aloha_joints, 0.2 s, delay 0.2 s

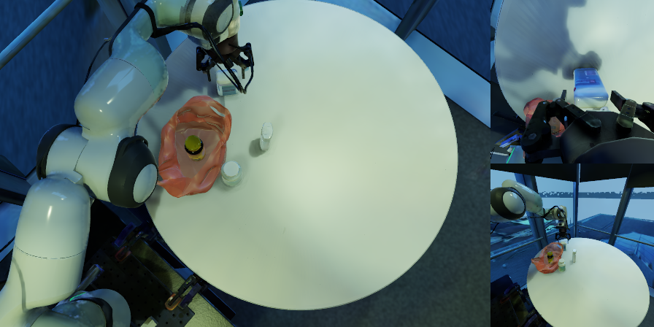R joints 24 64 -13 -52 4 96 151, 681 174 77, -25 -26 -93, 72 -70 0, 88. Camera 334 -189 1182, 18 15 -97, 65 -76 0
[0.427, 1.119, -0.221, -0.908, 0.063, 1.680, 2.633, 1.00]

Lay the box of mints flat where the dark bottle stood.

[0.451, 1.136, -0.261, -0.935, 0.100, 1.727, 2.588, 1.00]
